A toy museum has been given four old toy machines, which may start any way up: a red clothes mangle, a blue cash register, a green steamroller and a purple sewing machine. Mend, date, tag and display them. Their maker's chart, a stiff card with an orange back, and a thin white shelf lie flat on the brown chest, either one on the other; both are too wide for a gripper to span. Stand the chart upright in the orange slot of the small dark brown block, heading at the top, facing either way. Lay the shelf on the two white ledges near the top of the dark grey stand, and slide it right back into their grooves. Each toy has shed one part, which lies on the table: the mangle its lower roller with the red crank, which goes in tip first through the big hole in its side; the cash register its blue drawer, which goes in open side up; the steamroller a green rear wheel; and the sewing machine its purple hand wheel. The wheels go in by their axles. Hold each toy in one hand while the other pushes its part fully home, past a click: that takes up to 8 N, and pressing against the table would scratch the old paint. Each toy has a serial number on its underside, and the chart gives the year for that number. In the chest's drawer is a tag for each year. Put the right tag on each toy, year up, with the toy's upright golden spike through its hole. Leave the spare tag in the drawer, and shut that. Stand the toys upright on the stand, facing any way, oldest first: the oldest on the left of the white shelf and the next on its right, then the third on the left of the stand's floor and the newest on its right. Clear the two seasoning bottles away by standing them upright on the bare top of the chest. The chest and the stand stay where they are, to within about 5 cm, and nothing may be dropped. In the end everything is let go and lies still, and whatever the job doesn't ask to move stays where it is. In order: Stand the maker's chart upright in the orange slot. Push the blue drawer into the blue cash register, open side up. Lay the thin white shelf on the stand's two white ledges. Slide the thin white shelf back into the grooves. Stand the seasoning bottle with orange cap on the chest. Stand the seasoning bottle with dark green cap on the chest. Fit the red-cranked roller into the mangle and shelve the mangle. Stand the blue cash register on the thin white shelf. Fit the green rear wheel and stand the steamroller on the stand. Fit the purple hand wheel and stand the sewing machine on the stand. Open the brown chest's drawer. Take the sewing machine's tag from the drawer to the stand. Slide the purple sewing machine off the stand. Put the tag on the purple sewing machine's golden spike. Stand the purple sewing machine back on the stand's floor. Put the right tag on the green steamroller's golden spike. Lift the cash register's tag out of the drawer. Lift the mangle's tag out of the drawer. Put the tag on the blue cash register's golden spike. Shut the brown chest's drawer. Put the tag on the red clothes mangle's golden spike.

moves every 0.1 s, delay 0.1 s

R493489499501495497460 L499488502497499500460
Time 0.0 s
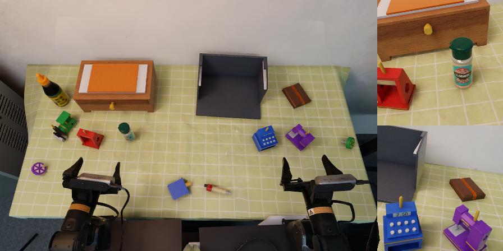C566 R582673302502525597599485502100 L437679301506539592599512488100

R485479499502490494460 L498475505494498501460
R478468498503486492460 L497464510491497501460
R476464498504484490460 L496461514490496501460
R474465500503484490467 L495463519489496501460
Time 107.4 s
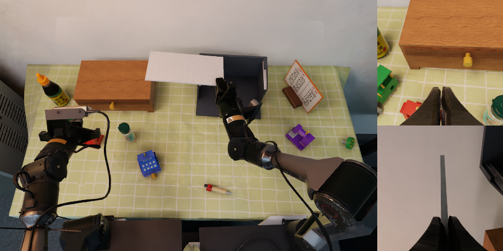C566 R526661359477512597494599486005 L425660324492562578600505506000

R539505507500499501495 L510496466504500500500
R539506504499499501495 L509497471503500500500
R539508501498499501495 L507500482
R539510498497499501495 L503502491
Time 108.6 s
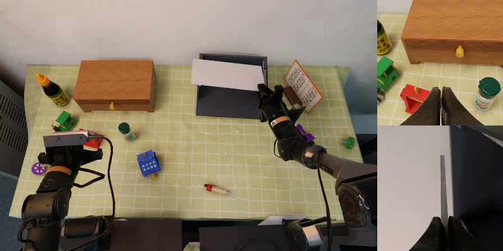C566 R559672359477522595490596475005 L429657312491556582600505507000

R506504496
R504504497
R504506497
R503507497
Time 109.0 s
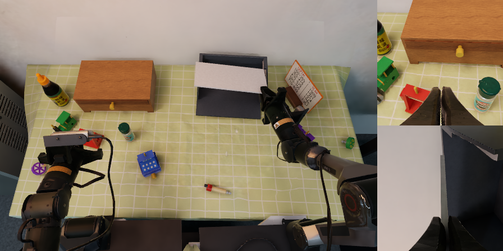C566 R561674358478524594490596473005 L429657312491556582600505507000

R503508498
R503507498500500501495
R502505498
R501502498
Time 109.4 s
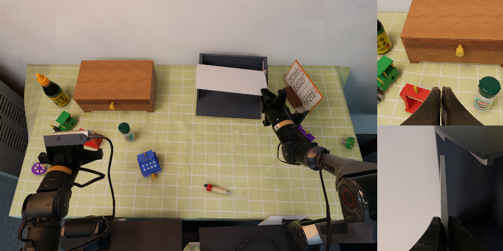C566 R562676358478525594490596473005 L429657312491557582600505507000

hold
hold
hold
R502504499
R504508499
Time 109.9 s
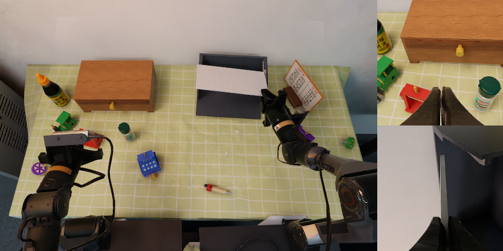C566 R562676358477524594490596473005 L429657312491557582600505507000

R505510499
R505511499
R506509499
R508508499
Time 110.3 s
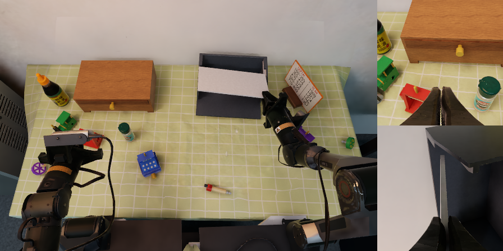C566 R563680358478524594490596473005 L429657312491557582600505507000

R509505499
R509503499500501500495
R507502499
R506502499
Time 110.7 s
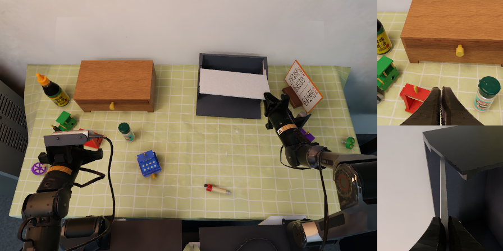C566 R565681357476524594490596473005 L429657312491557582600505507000

R506501499
R506502499
R505503500500502498495
R504504501499502495495
R503505502499502493495
R502505502499503492495
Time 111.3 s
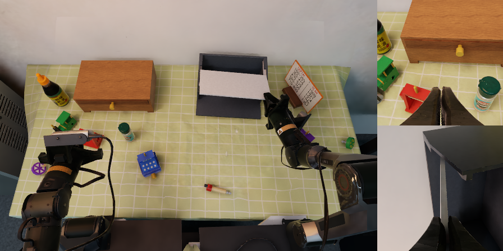C566 R565681357477524594493596474005 L429657312491557582600505507000

R503505502499503495495
R504504502498502497495
R504504505
R503504508
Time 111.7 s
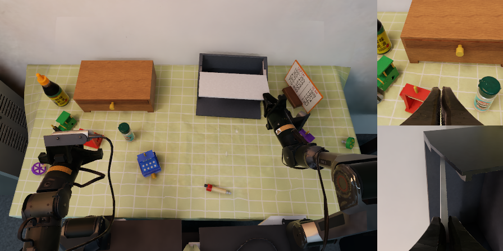C566 R564681357478525594498597474005 L429657312491557582600505507000

R503504510
R502503511
R502502511
R501502512500501500495
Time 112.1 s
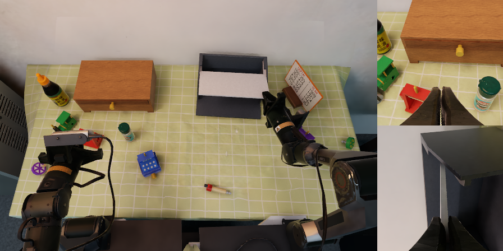C566 R565682360479526594498596473005 L429657312491557582600505507000

R501502509
R501502505
R501502503
R501501502
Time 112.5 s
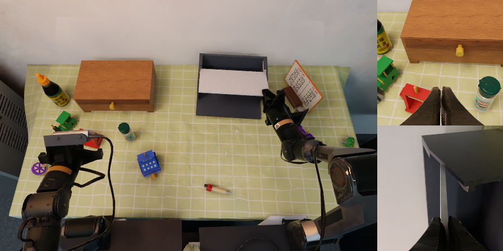C566 R565682362479526594498596473005 L429657312491557582600505507000

R501501502
R501501502
R501501502
R501501501
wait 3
R501501500499500500540
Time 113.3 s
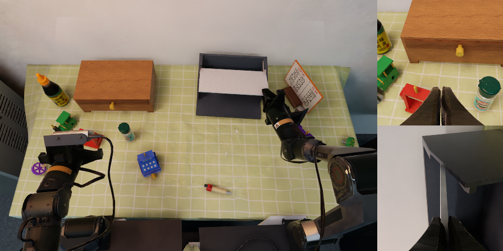C566 R565682362479526594498596473005 L429657312491557582600505507000

R501501500499500500540
R500501500500500500540
R499499500500499500540
R498499500501499500533
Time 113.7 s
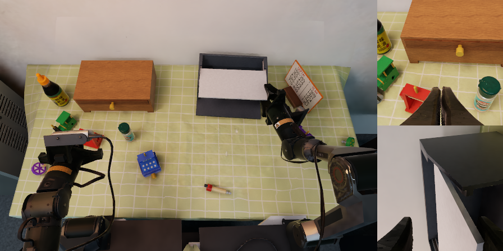C566 R565683362480527594497596472055 L429657312491557582600505507000

R498499500501499500518
R498499500501499499505
hold
hold
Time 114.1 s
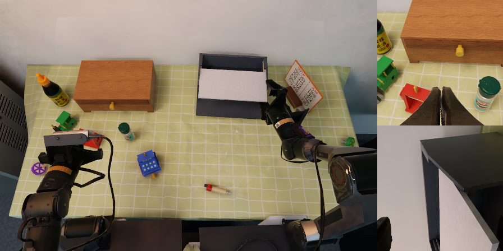C566 R566683362480526594497596473081 L429657312491557582600505507000

hold
hold
hold
hold
hold
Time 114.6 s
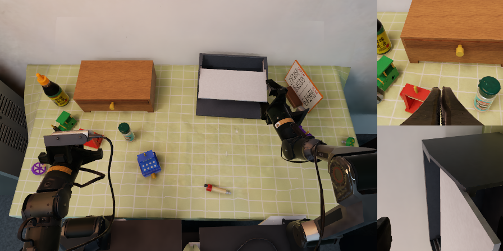C566 R566683362480526594498596473081 L429657312491557582600505507000

R498501487
R498501475
R495497469501500495500
R492489471504501490500
R491484479506502484460
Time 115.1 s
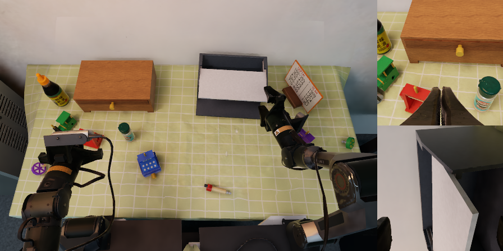C566 R563683356479527594502596473081 L429657312491557582600505507000

R491482486507503481460
R490483489506503479460
R490486489504503478477
R488489486502502478490
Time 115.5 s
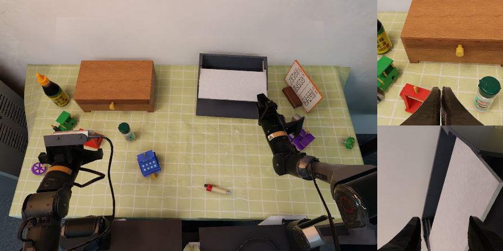C566 R558677351484523596523595481031 L429657312491557582600505507000

R486491485500502478500
R484494482498500478500
R482496479496499479500
R482501477494497479500
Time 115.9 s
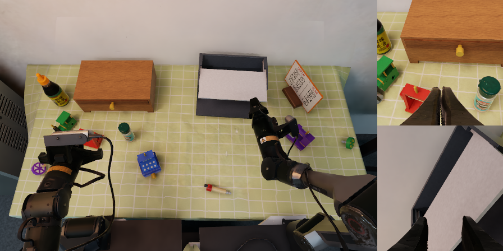C566 R552674346490525596547586482026 L429657312491557582600505507000

R481504476493496480500
R482507481493495480500
R484509486494495480500
R486510496495496480500
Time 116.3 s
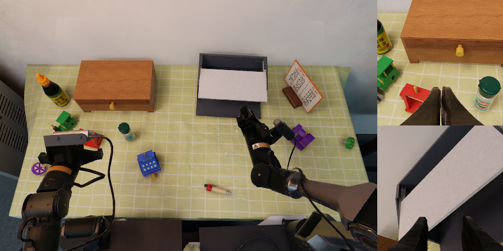C566 R546675340492533594568571481026 L429657312491557582600505507000

R488512503497496479500
R491515510498496478500
R492516513499496478500
R494515515500497478500
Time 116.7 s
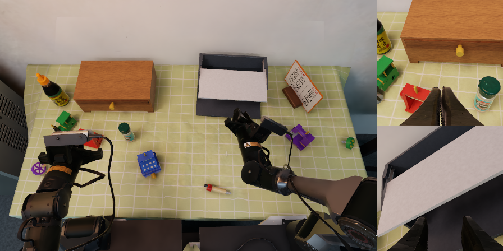C566 R541678341495537593584552484026 L429657312491557582600505507000

R494515516501497478500
R495516517501497478500
R497516517500497478500
R498510511500498485500
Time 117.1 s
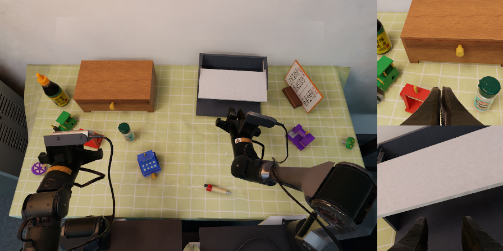C566 R539684346500538592595529488026 L429657312491557582600505507000

R498509510500498487500
R499509510500498488500
R499510510500499488500
R500508508500499491500
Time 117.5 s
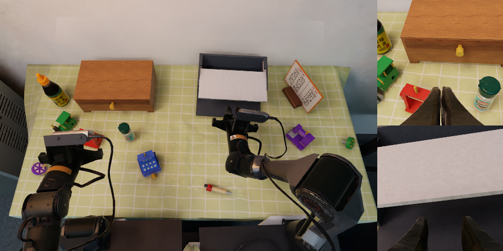C566 R538687350504538592599512491026 L429657312491557582600505507000

R500505507501499494500
R501503508501500496500
R501502509500500496500
R501502510500500496500
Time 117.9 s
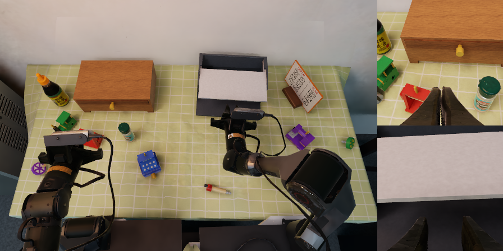C566 R537689352506538592600504492026 L429657312491557582600505507000

R501503509500499496500
R501503506
R500502503
hold
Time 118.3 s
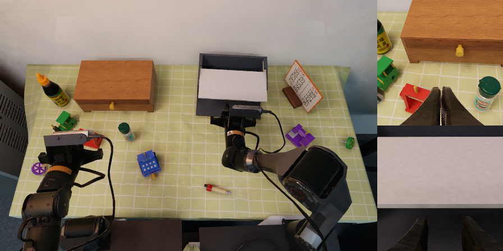C566 R538690354507537593600500493026 L429657312491557582600505507000

hold
hold
R501500504
R501500507
R500501508
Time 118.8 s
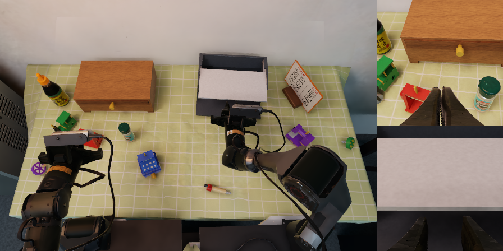C566 R538690355507537593600500493026 L429657312491557582600505507000

R500502508
R499502507
R500502507
R500502508
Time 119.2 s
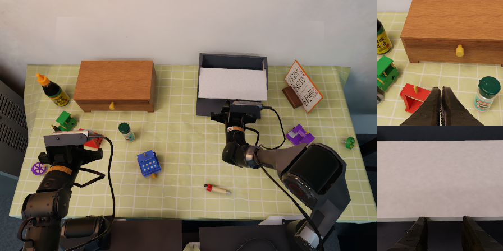C566 R538689358507536593600500493026 L429657312491557582600505507000

R500503508
R500503508
R500504508
R500504508
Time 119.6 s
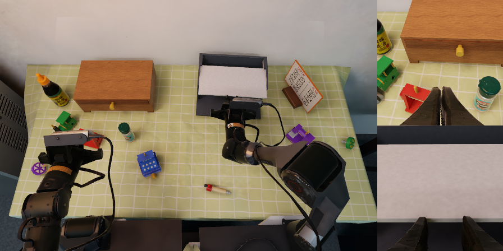C566 R538689361507536593600500493026 L429657312491557582600505507000

R500504507
R500504507
R500504508
R500504507
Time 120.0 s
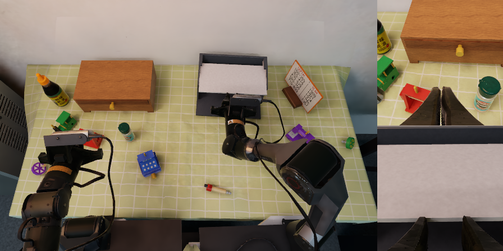C566 R539689363507536593600500493026 L429657312491557582600505507000

R500504507
R500504508
R500504508
R500504508
